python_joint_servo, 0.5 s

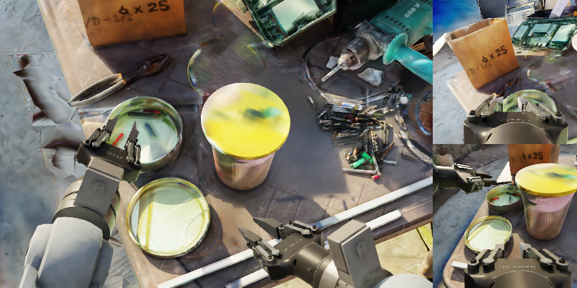R joints -72 53 2 127 50 -33 35, 424 -103 96, 76 27 -59, 24 -96 -14, 26. L joints 36 -68 8 -88 -10 29 6, 656 9 102, 78 -44 -44, -59 -74 -31, 26. Camera 126 72 966, 45 -18 -88, -38 -92 0
right.servo_j([-1.258, 0.933, 0.034, 2.225, 0.874, -0.580, 0.607])
right.gripper.move(0.026)
left.servo_j([0.621, -1.190, 0.133, -1.534, -0.175, 0.514, 0.113])
left.gripper.move(0.026)

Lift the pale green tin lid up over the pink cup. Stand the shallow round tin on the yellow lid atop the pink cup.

right.servo_j([-1.027, 1.201, -0.091, 2.046, 1.032, -0.634, 0.977])
left.servo_j([0.558, -1.281, 0.034, -1.401, -0.303, 0.644, 0.136])
